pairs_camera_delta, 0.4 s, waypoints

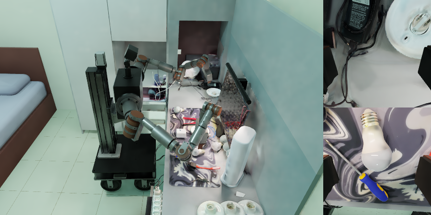R 238 227 1527, -5 83 55, 7 55 -83, 72. L 406 -254 2114, 22 49 84, 24 81 -53, 72. Base. Camera 1157, 0 -83 -56

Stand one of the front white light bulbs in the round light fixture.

R: position x=-13 y=+59 z=+42 rotation rx=-0.4 ry=+1.2 rz=+1.7 grip=+1 | L: position x=+0 y=+0 z=+0 | base forward=+0 left=+0 turn_left=+0.0
